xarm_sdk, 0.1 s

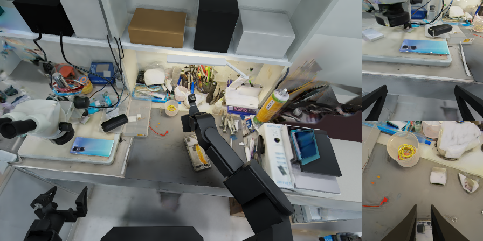R 679 -166 83, 53 19 -83, 26 -96 -6, 19. L 394 243 84, 93 -2 -37, -1 -100 2, 99. Base. Camera 270 -92 754, 52 -5 -85, 0 -100 6
right.set_servo_cartesian([678.5, -165.8, 83.1, -176.2, -33.8, 12.9])
right.set_gripper_position(164)
left.set_servo_cartesian([394.1, 243.1, 84.3, 176.7, -68.2, 2.5])
left.set_gripper_position(844)
base.move(0.0, 0.0, 0.0)

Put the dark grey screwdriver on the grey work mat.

right.set_servo_cartesian([684.9, -190.8, 80.8, -176.3, -32.9, 8.0])
right.set_gripper_position(161)
left.set_servo_cartesian([394.1, 243.1, 84.3, 176.8, -68.1, 2.5])
